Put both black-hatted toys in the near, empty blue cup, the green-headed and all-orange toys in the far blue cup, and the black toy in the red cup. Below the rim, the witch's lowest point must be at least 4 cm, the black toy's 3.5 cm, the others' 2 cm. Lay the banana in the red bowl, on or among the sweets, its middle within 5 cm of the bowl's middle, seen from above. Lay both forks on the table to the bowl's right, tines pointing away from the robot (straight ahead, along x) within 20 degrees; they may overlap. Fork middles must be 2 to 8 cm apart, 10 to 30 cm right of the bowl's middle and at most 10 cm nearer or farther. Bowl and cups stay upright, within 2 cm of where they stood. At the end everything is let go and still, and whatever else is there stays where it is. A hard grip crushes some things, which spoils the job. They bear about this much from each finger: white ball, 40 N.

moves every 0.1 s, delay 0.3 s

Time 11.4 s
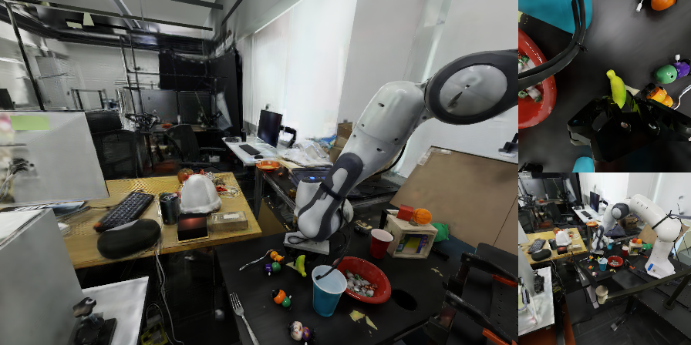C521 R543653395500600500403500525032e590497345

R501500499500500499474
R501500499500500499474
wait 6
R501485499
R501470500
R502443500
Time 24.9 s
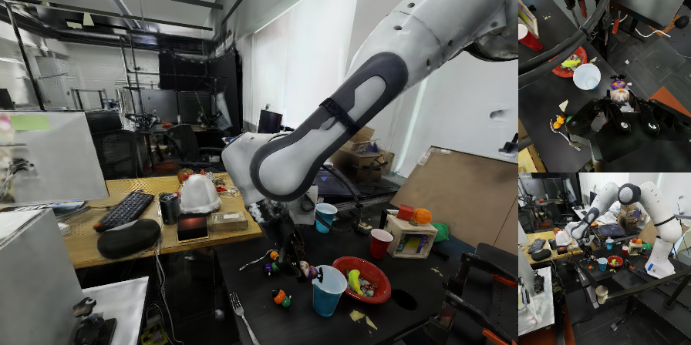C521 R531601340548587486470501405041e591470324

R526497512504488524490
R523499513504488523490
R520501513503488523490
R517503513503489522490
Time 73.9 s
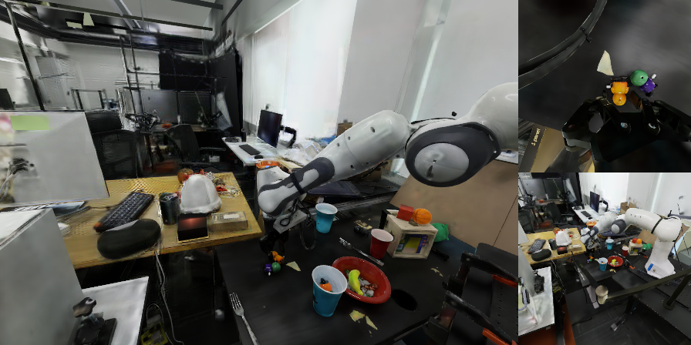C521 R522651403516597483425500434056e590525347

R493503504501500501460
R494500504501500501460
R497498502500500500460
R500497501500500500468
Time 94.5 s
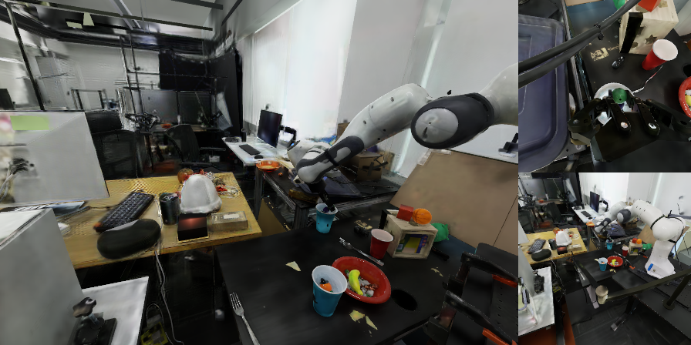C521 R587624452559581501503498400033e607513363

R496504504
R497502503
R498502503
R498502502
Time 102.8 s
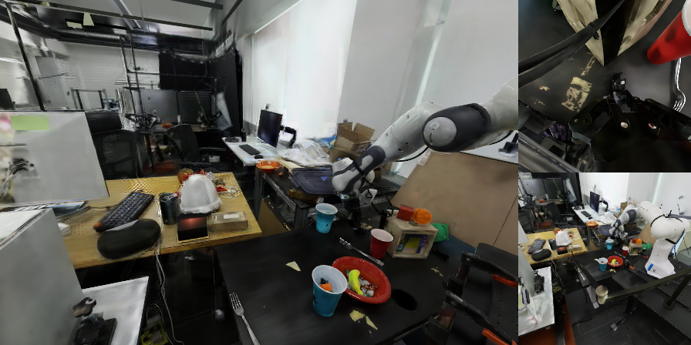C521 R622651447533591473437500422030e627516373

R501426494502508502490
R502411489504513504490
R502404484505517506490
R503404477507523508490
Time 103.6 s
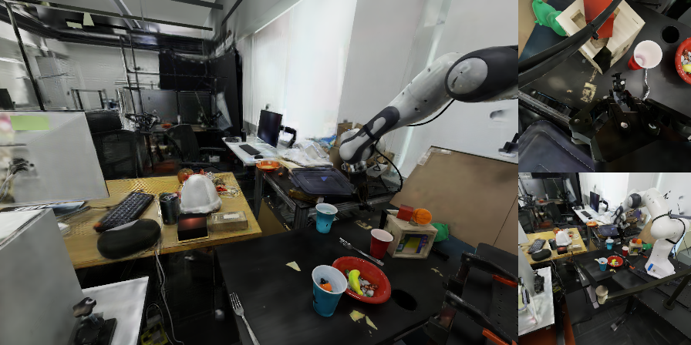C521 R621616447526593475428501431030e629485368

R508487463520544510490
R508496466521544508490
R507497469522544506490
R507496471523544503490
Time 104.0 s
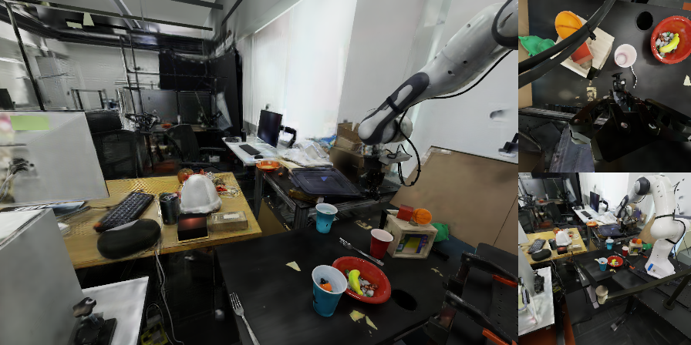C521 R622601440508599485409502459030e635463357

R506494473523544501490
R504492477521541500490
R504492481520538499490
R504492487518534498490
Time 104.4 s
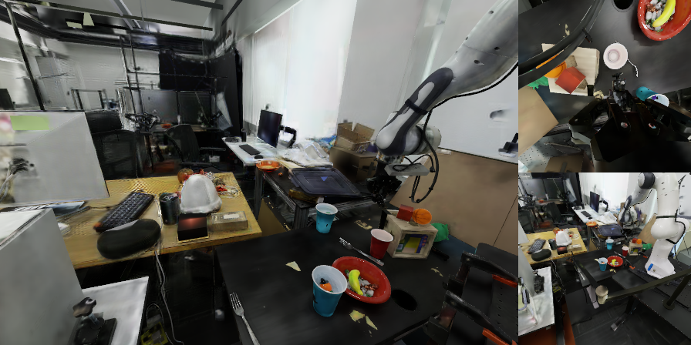C521 R624602431502600505400502499030e635454348

R505492492516531497490
R505493495516529496490
R506495499516528495490
R507499501517529493490
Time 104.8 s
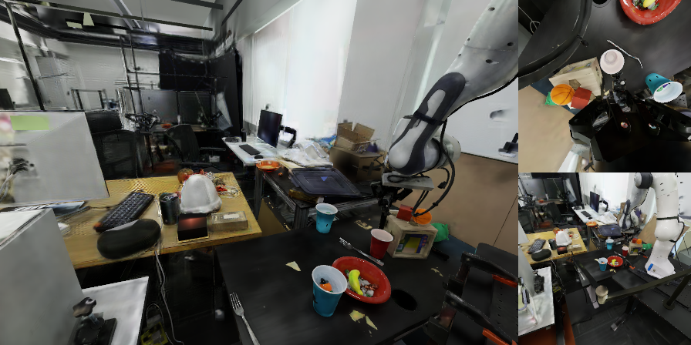C521 R625601422510597520405503533030e625451339

R508502502518530490490
R507514506517527489490
R506524509516525489490
R506530514512517491490
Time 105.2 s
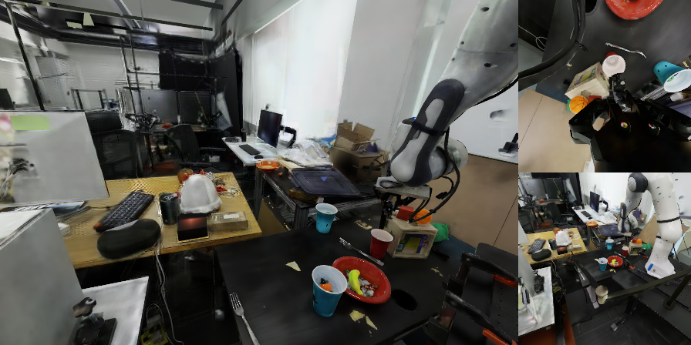C521 R626600415521594526418502557030e611453329

R506531521509511494490
R502528525507506497490
R498524526506504499490
R496519525506503501490
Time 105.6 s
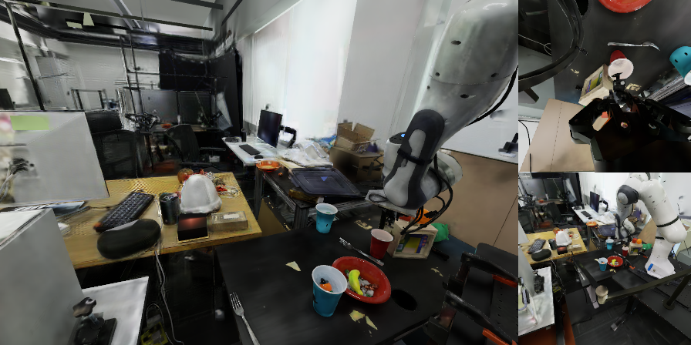C521 R628607410535589529431503572030e594464322

R495515524506503501490
R494510523505503502490
R493507522505503502490
R493504521505502502490
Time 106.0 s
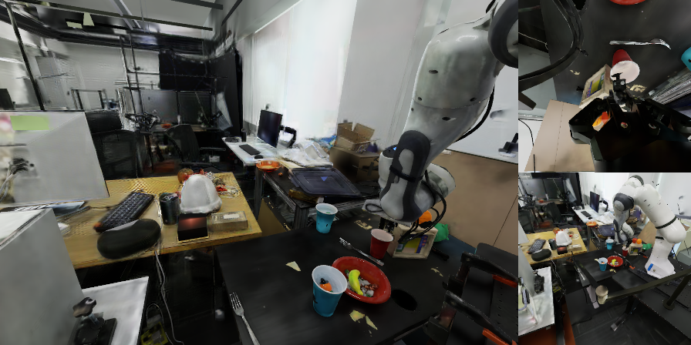C521 R629614411538588529433505574030e589471324

R493503520505502502490
R494503519505502502490
R494503519505502502490
R495503517504502502490
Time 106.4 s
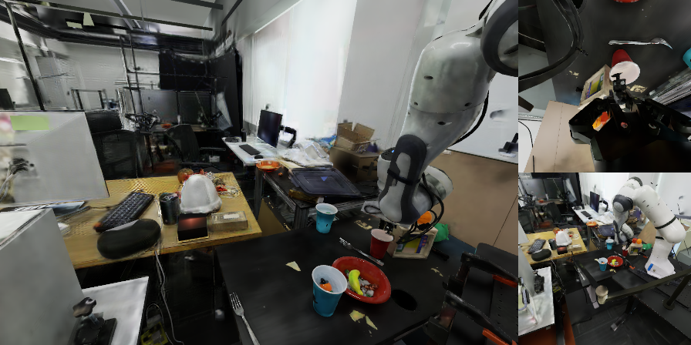C521 R629615411539587529433505574030e589473325

R497503512
R499502507
R499501503
R499499499
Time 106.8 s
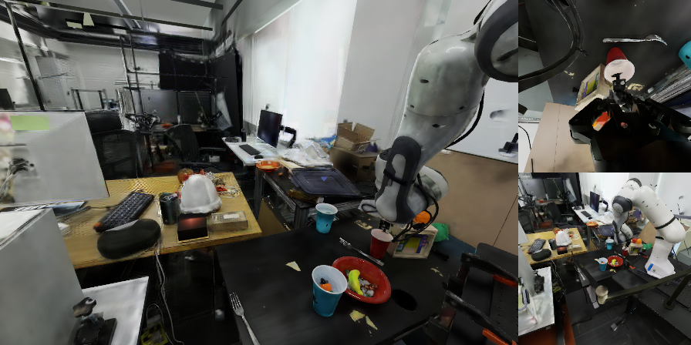C521 R628616415538587532434501575030e588475326

R499499498
R500498498
R500498498
R500498498
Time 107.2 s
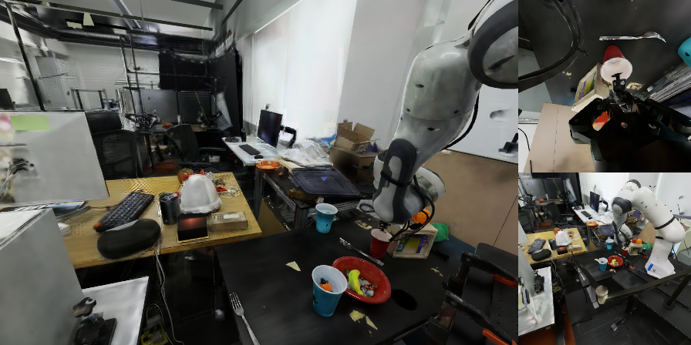C521 R628616417538587533435500576030e588477327

R500498498
R500498498
R500498498
R500498498
R500507497
R500516497
R501524498
R503528500
R504528503
R503526506
R502522507
R501520507
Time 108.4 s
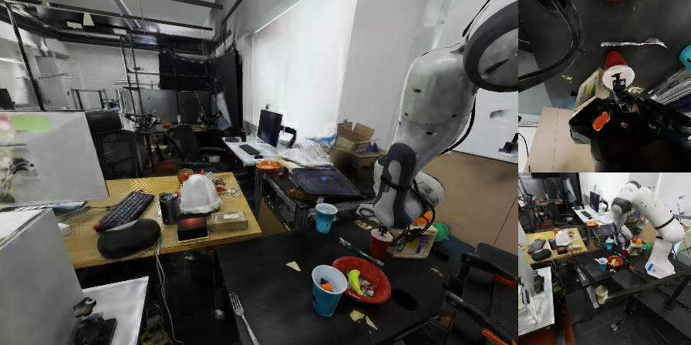C521 R627621415537587532434500576030e588478329

R501515507
R501511507
R501508506
R501507505
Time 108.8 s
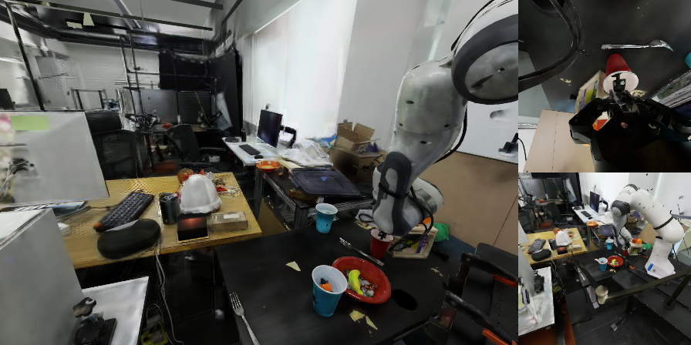C521 R628625415537587532434500576030e587482331

R501506504
R501505503
R500503502500500499514
R500501501500500499507
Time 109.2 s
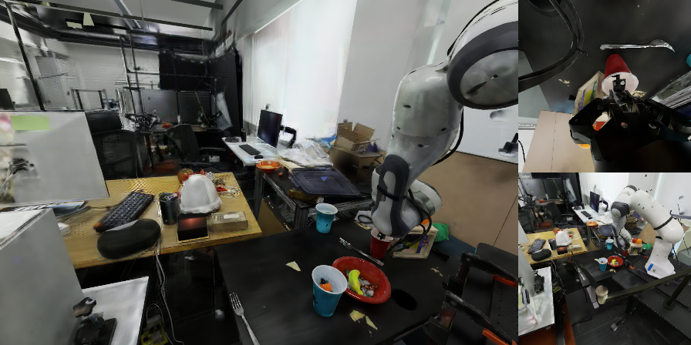C521 R628627416537587532435500576030e587484332

R499500500500500500507
R500499499
R500498498
R500498498
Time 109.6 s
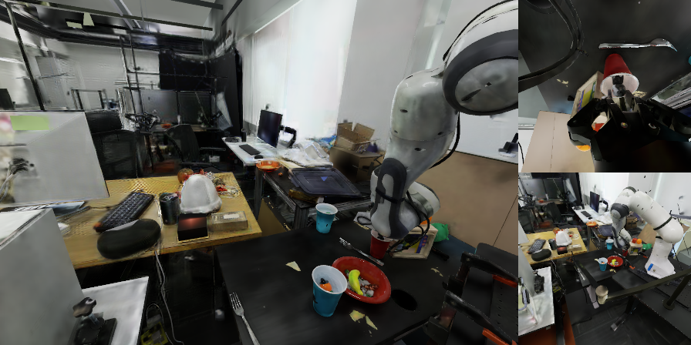C521 R628628417538587533435500576037e586486333

R500498498
R500498498
R500498498
R500498498
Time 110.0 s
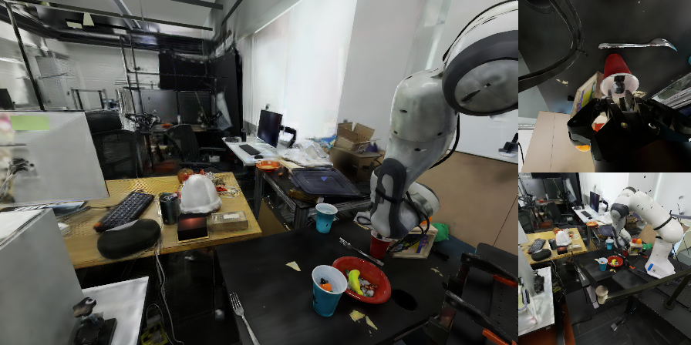C521 R628628417538587533435500576037e586485333

R500498498
R500498498
R500498498
R500498498
R500498498
R500484498
R500470498
R485456491498495501500
R470447481496490502500
R448454466492483504500
R434464455489478506500
R428475449487475506500
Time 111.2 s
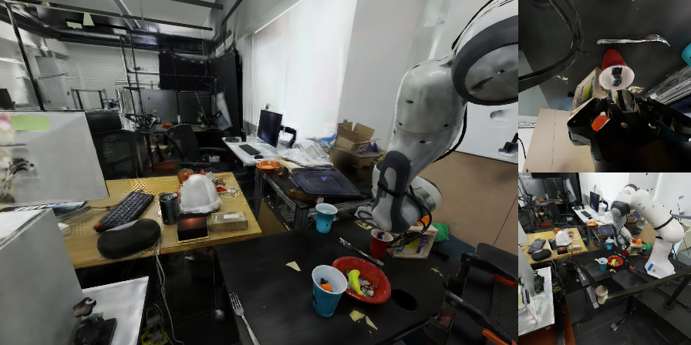C521 R626621417537586535434498575037e587480329

R428482449486474505500
R427488451486473505505
R426492453486473504505
R426494455487473503500
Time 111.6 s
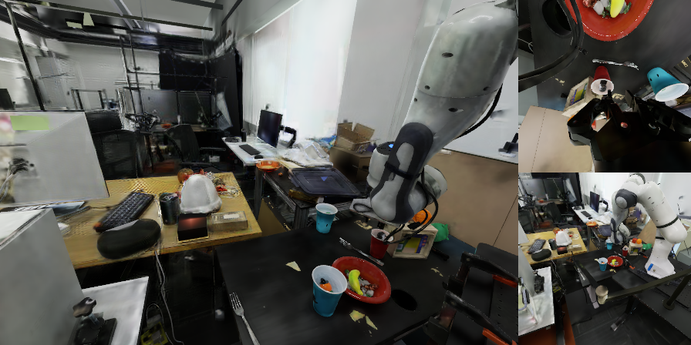C521 R606611407524591535421498561037e591466318

R426496456487472503500
R424497458487472502500
R423498461487472501500
R424499464487472500500
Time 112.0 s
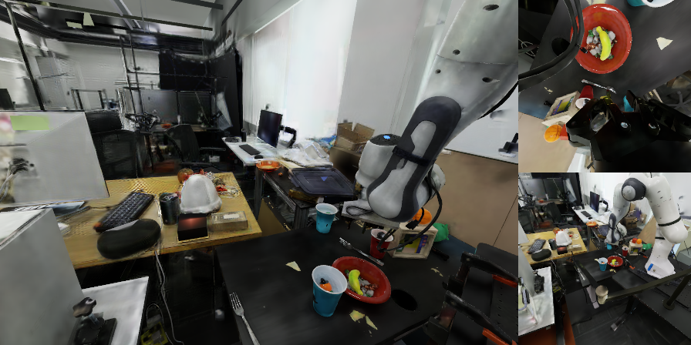C521 R583609392510596528408499540042e597458314

R425499467487472499500
R425500468488473498500
R425502468488473497500
R425506468488473496500
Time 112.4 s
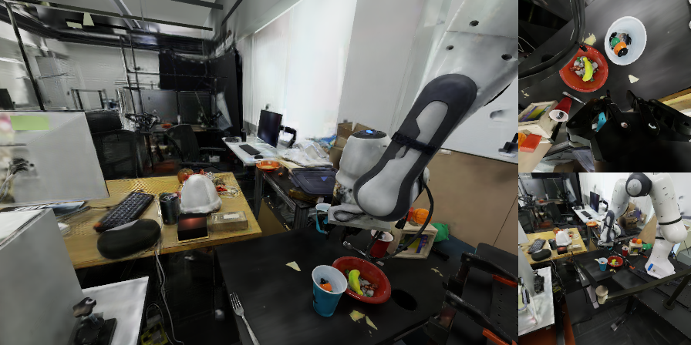C521 R559608377501599517401498514042e600455313

R425511468488472495500
R427526471489473495500
R428539473490474494500
R433555477491476493500
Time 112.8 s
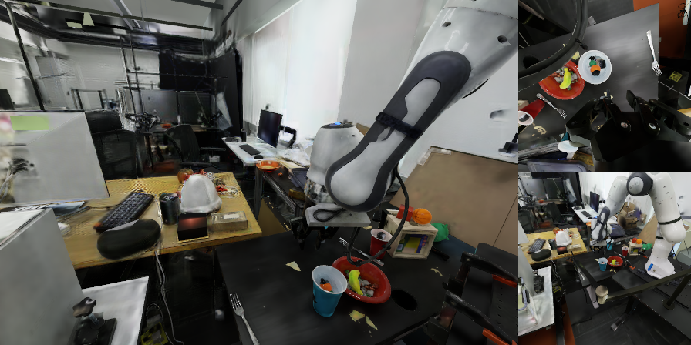C521 R536606363497600504401498489042e599456314

R436566480492477493500
R445567485494480493500
R452564490495483494500
R462554495496486495500
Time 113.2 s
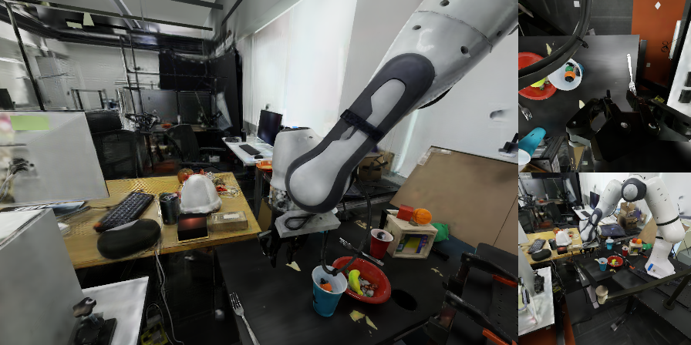C521 R515610351500600492406497465042e591465316

R469545499497488495500
R477536502498490496500
R482531504498492496500
R487527505499493496500
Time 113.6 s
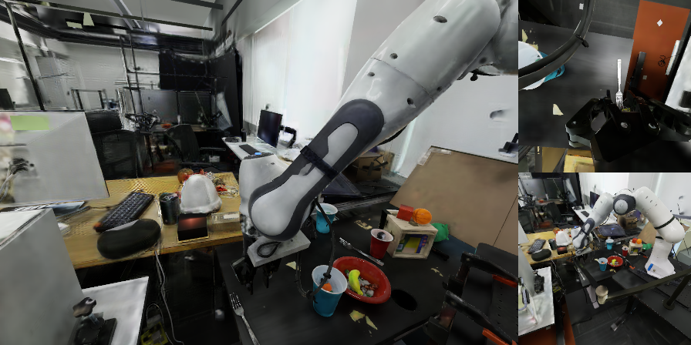C521 R502624344505599487412498452042e582481318

R490524505499494496500
R495521506500495497500
R498518507500496497500
R502516508500497497500
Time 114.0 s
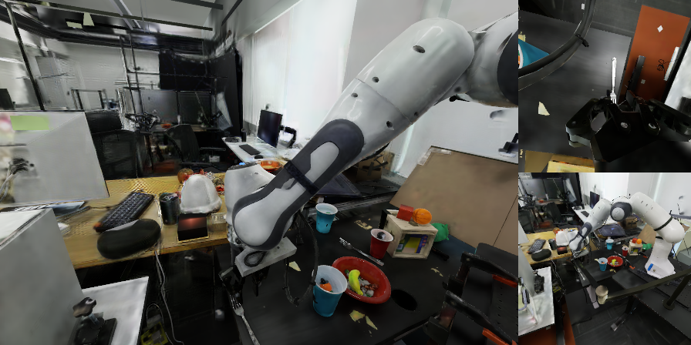C521 R496629342507599485415498447042e579490319

R503515508500497497500
R504514508500497497500
R504514507501497497500
R503513506501498498500
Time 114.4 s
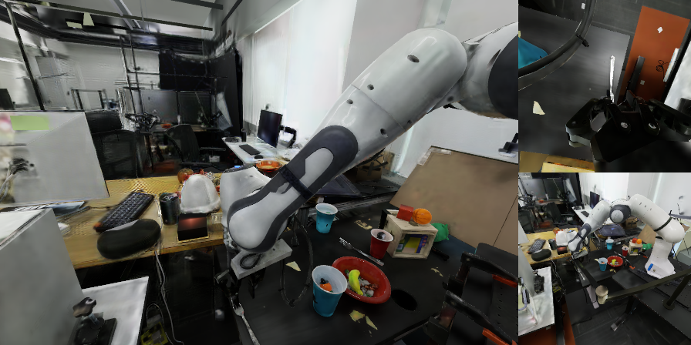C521 R494630342507599485416498446042e578493319

R501509504
R500505501
hold
R499497499
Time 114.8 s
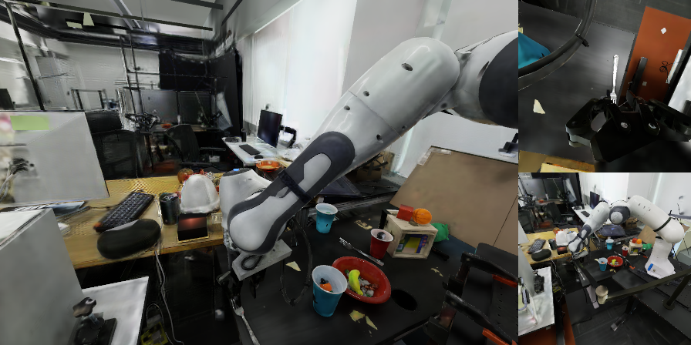C521 R496633344510598485417500444042e577495320

R500497499
R501497500
R502498500
R502498499
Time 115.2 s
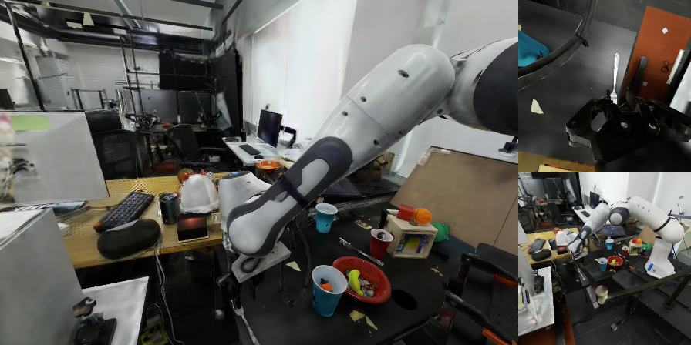C521 R495634344510598486418500443042e577497320

R502498499
R502498499
R502498499
R502498499
R503509497500502499490
R504520495500503499490
R504531493500504500492
R503540492500504500500
R500540494500504501500
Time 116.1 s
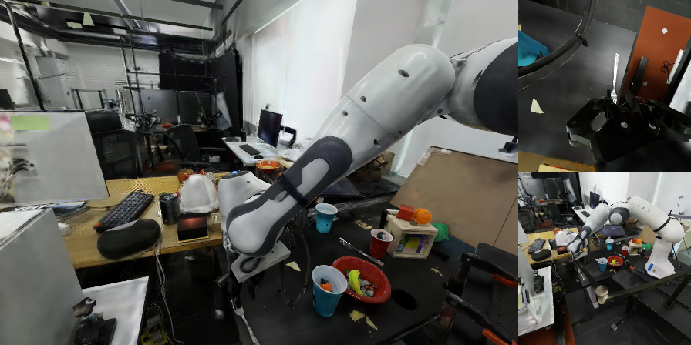C521 R495635344510598485418500443035e577498320

R496537496501503502500
R492531498501503503500
R489526498501503503500
R489521499501503503500
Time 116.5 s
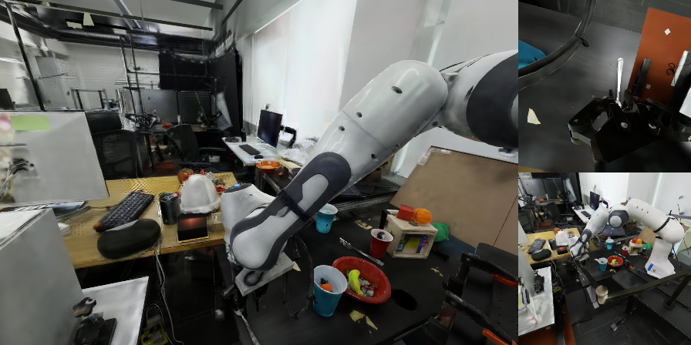C521 R499643341513598484417502445031e576501320

R488519499501502503500
R489515500501502503500
R489512501501502503500
R489510501501502503500
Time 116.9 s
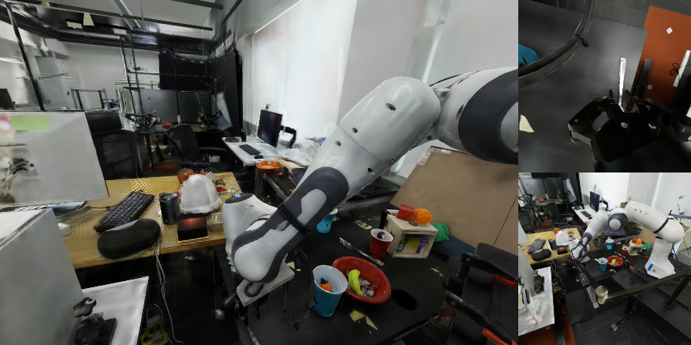C521 R500648341513598484417502445031e576506320

R490509500501502503500
R490509500501502503500
R491509500501502503500
R492509499501502502500
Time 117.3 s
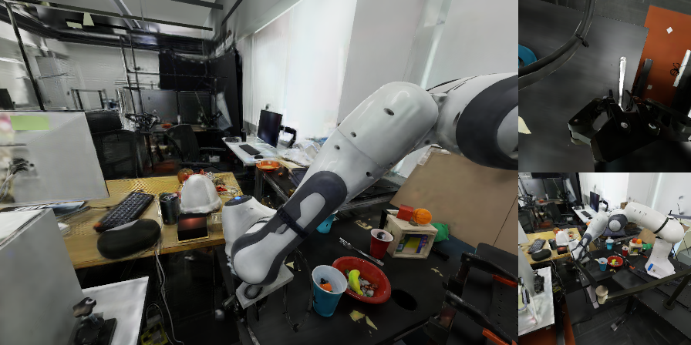C521 R499649341513598484417502445031e576507320

R495507499
R496504499500501501469
R497500500500501501469
R499498501500501500472
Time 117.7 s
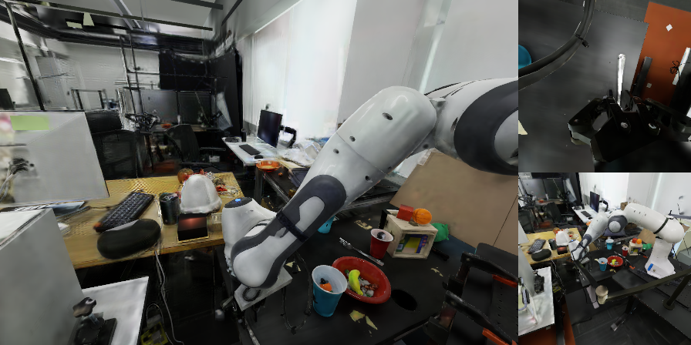C521 R498651341511598485416501446031e576509320

R500497502500500500482
R502498502500500500492
R503499502500500499494
R503499501500500499494
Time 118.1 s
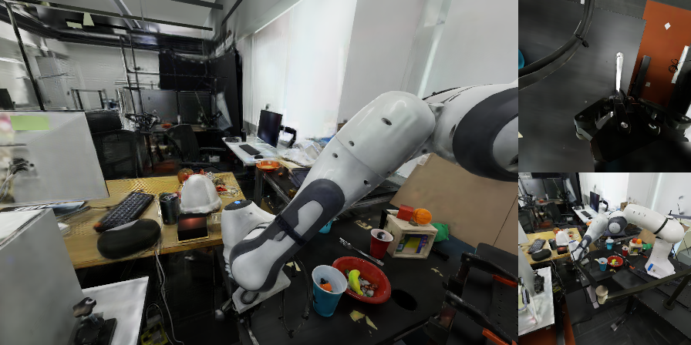C521 R496652340509598485415500447008e575510320

R503499500500499499494
R502499499
R502499499
R502499499
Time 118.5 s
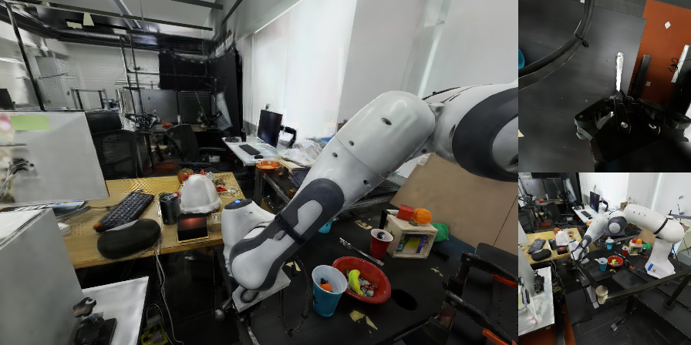C521 R496652341509598485415500447007e575510320

R502499499
R502499500
R502499500
hold
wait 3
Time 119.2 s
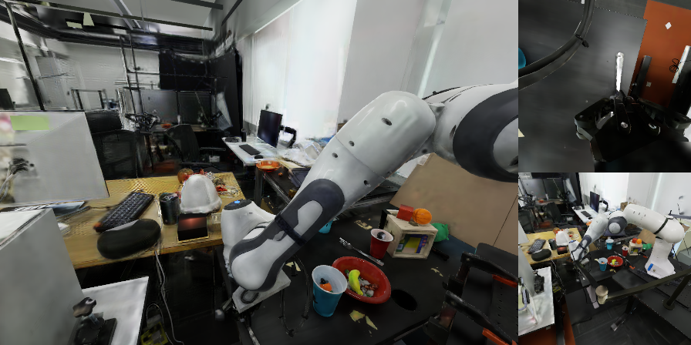C521 R497652341510598485415501447007e575510320

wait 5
R500484500
R501469501
R514449509
R529434516
R547427524500499499494
R560425528
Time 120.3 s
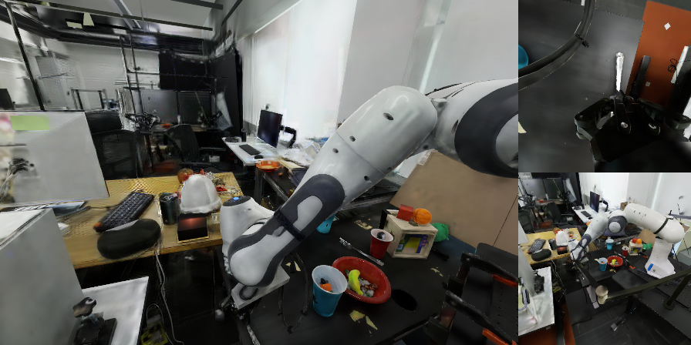C521 R495648341509598485416500446007e576507320

R568426530498499499494
R571428529498498500494
R571430528
R570431526
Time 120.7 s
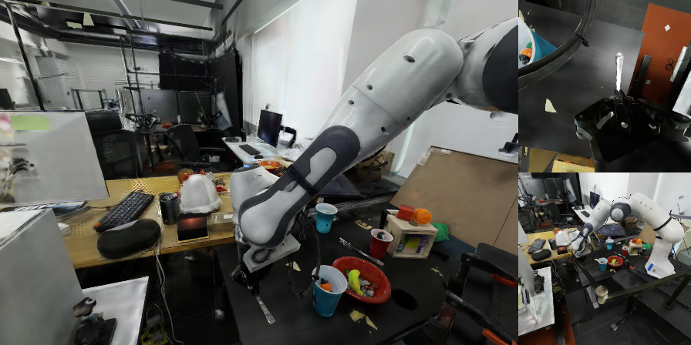C521 R503629350510599487416501446007e581489322

R571434527499497500494
R571437528500497500494
R574449533500496500494
R578461538501496500494
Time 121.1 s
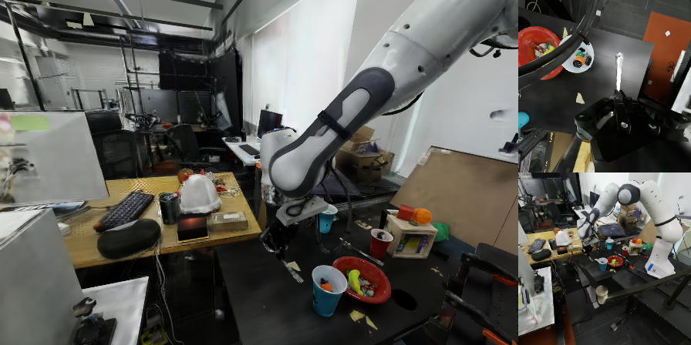C521 R521609361510598485417500445007e592468324

R581477542501496500494
R582488544501496500494
R581496546501495500494
R579499547502495500494
